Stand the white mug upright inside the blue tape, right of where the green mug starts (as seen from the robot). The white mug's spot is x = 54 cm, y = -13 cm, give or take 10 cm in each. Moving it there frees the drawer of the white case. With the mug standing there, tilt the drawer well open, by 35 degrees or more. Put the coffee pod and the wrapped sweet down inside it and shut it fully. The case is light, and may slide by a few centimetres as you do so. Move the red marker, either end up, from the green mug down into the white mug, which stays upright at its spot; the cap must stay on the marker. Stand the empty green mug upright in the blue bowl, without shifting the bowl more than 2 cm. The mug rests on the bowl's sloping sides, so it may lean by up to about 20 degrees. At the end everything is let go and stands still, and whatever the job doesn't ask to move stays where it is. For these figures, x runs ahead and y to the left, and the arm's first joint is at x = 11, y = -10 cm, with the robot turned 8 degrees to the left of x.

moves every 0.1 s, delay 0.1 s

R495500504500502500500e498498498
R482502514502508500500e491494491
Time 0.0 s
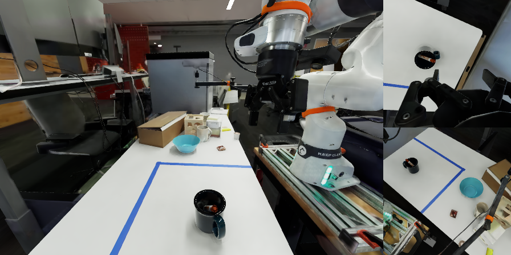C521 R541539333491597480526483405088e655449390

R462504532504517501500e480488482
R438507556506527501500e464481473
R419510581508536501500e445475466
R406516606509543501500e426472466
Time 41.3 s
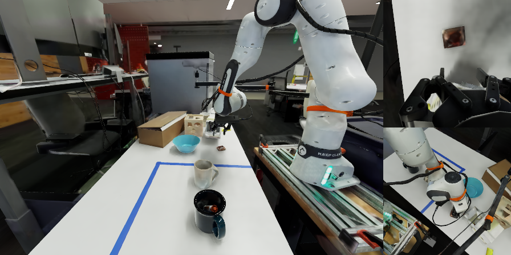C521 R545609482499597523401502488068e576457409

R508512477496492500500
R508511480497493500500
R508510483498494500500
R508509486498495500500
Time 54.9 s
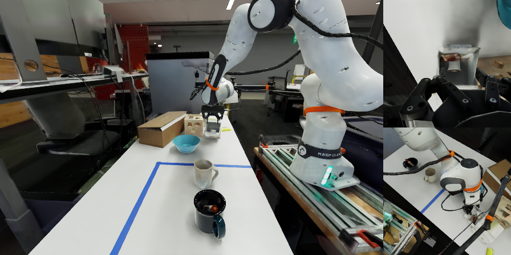C521 R535594497509594532403501523063e566460395

R491509463503500501493
R492512465504500501486
R493515467504500501486
R495514474504500501486
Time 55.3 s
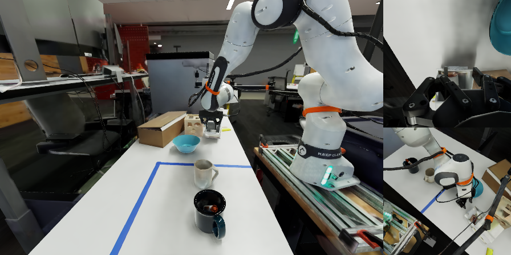C521 R531598484509594532403502523046e564460390

R499522493504501501490
R502531511505501501495
R504531520504501501500
R506535530504501501500
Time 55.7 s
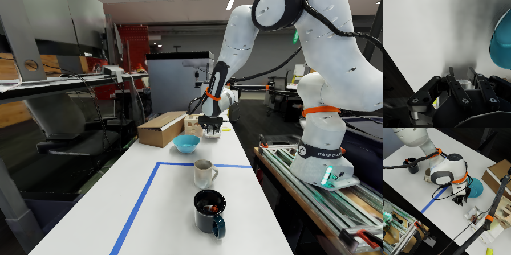C521 R531605480510594533403502523035e561463389

R505536538504501501500
R501529535503500501500
R501516536503499501500
R500503535502498501500
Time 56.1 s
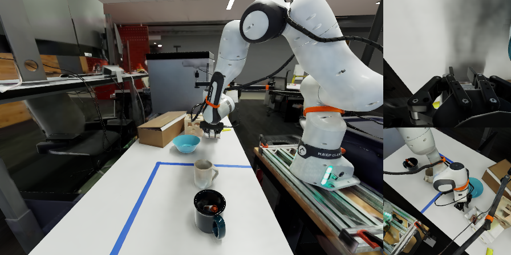C521 R535613488511593534403502526035e557468396

R499490534502498502500
R499482532501498502500
R501479531
R503476530
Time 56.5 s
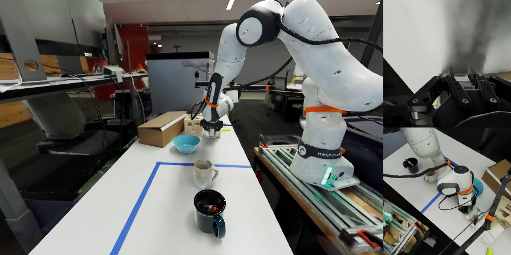C521 R535609496510592537403500526035e557469400

R505477530
R506478531
R507482530
R506486529
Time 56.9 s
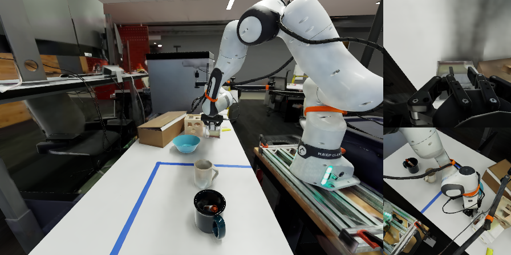C521 R537603505510592537404500526035e560468403

R505490525
R504492523
R501496515
R499498509499497500500
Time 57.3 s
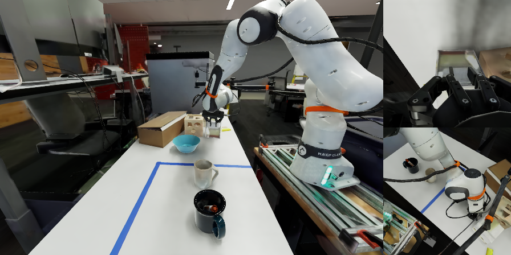C521 R539600512510592537404500527035e561467405

R495497496499497500500
R492495486
R491486475
R493477466
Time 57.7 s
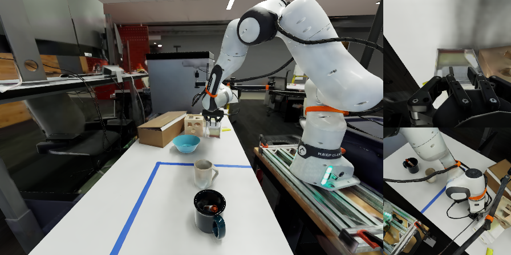C521 R537599511510592537403500525035e562466403

R497465458
R500456454
R502450451
R503449449497501502500
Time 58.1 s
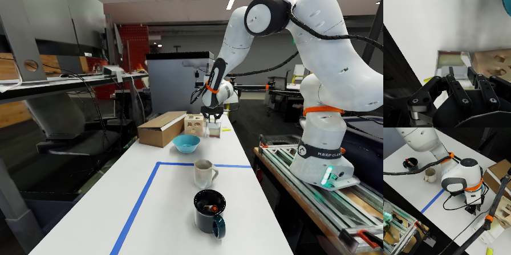C521 R536588501511591539403502524035e566459394

R503465460497501503500
R502482471496500503500
R503494484497500503500
R503498494
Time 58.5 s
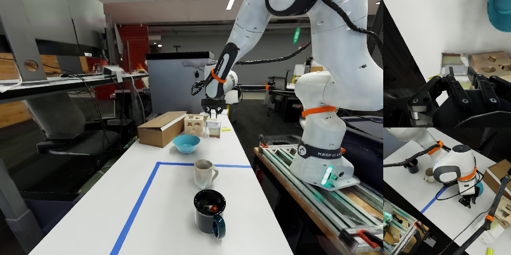C521 R536580492510592537403501524035e573452386

R501497498
R498497499
R497497499
R497497499
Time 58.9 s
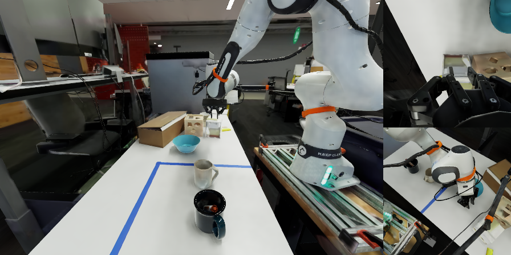C521 R537580491510593536403501524035e575451386

R498498499
hold
hold
hold
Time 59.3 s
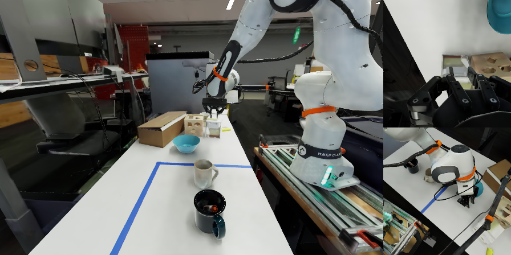C521 R536579491509593536403500524035e576451385

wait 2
R492502493500499500500e498501497
R471509468499496501500e499500491
R443517429496491502500e500499481
R418526382493486502500e502498471
R435522402494489502500e502498476
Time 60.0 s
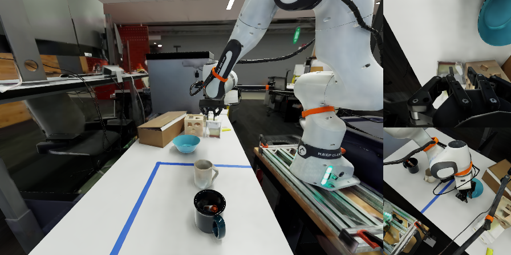C521 R523582475505594534401499517035e576450382

R436525373493487501500e505498472
R445526345492484500500e511496469
R463519377494488500500e511496478
R473520348493485499500e516494474
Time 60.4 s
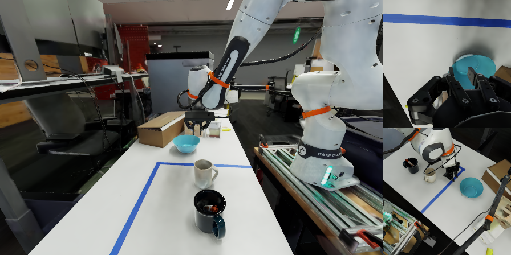C521 R502590432498596528400498500035e578450372

R492519330492483498500e521494473
R501514370494487497500e517494482
R517513358494486497500e521494481
R534511361495485496500e523494483
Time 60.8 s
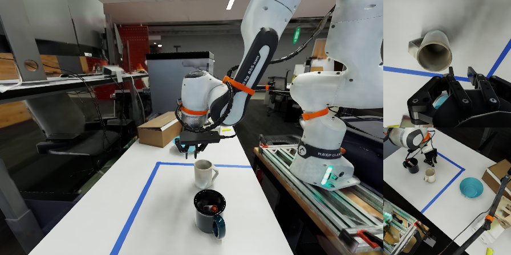C521 R499595385493597522401497483035e583448363

R532507400496490496500e518495490
R541506404497490496500e519495490
R542505422498491496500e516496493
R538504441499493496500e513496496
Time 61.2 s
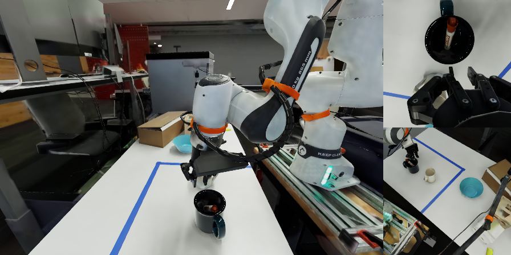C521 R508597351491598517405497470035e589447358

R528503467500496496500e508497499
R516502490501499496500
R508501504501501496500
R506501507501502497500
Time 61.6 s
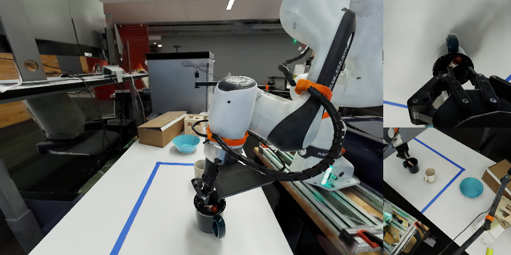C521 R514597340491598515406497465035e591446357

R505501507501502497500
R505502508501502497500
R504502507501501497500
R503501504
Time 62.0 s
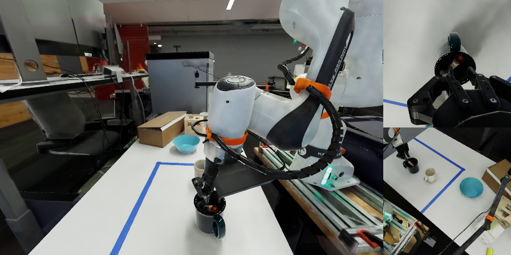C521 R514597342493598516406499466035e591446357

hold
R501501498
R500500498
hold
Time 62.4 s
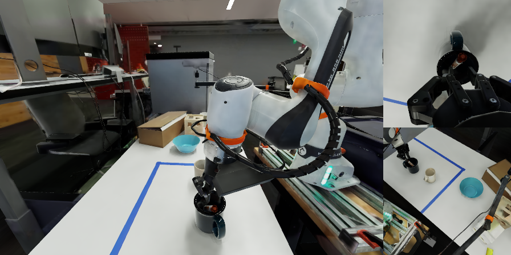C521 R515597342494598517406500467035e591446358

hold
hold
hold
hold
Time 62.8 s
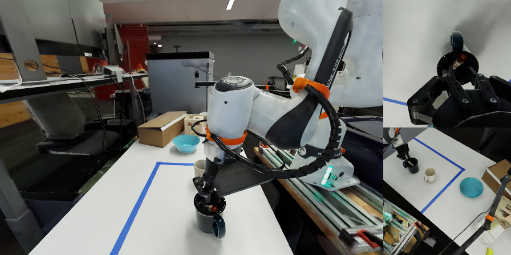C521 R515597343494598517406500466035e591446358

hold
hold
R498504499500504500500
R498508499500508500500
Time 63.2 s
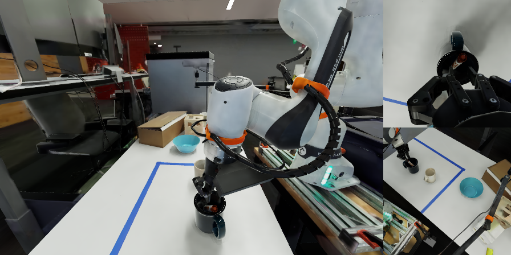C521 R515597342495599516406500467035e591446358

R496517500501509500500
R495525503502510501500
R493533505503507501500
R491539507503504502500
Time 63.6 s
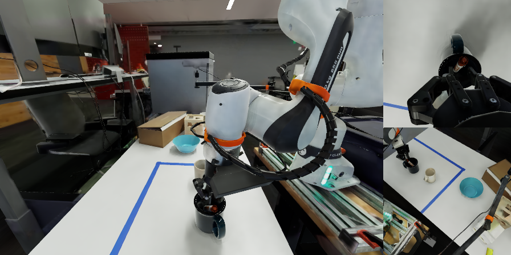C521 R517601342498599515403502475035e589448355

R489538507503502503500
R489536508503500503500
R490527507502500503500
R491519505502499503500
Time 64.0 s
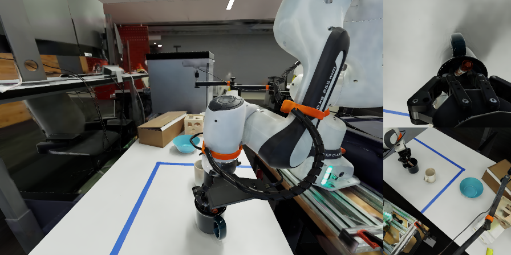C521 R516609343498599516403502477035e585452350

R492512503501499503464
R492508502501499503464
R493507501501500503468
R493507502501500503477
